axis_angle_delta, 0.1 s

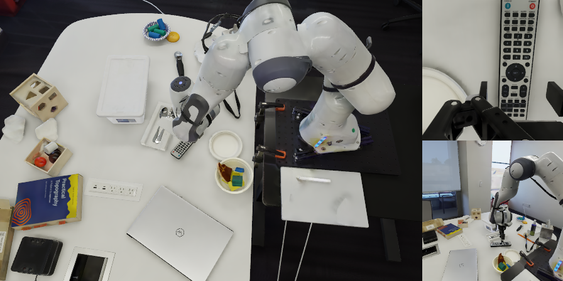R 499 -5 77, -2 0 -100, 86 -51 -2, 70. Camera 357 577 1176, 4 -45 -89, -100 -10 1

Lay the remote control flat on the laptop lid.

position: 1.0 -0.1 -4.8; rotation: 0.07 -1.00 -0.06 1.1
